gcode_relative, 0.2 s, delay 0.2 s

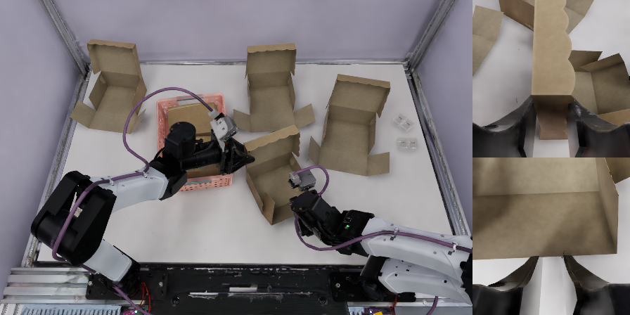R 175 -142 37, 64 24 -73, 38 -92 3, 19. L 299 3 158, 35 -92 -18, -92 -37 12, 27. Camera -175 11 956, 50 2 -87, 1 -100 -2

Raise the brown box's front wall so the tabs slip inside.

T1 G91 G1 X17.2 Y7.0 Z-2.3 A-0.1 B0.2 C-0.1 S20.2
T2 G91 G1 X0.6 Y-0.1 Z0.9 A-0.5 B0.2 C-0.3 S23.7
